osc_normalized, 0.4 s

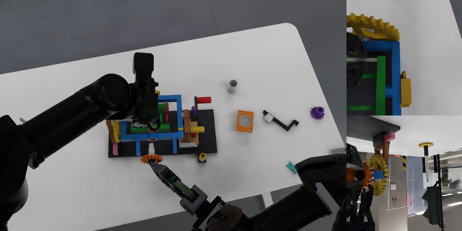R 381 -18 151, 79 61 -2, 3 -1 100, 18. L 527 19 157, 25 18 -95, -14 -97 -22, 7. Camera 149 -28 1099, 36 -7 -93, -18 -98 0

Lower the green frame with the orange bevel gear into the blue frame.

[0.005, -0.002, 0.003, 0.000, 0.000, 0.000, 0.94, 0.000, 0.000, 0.000, 0.000, 0.000, 0.000, 1.00]
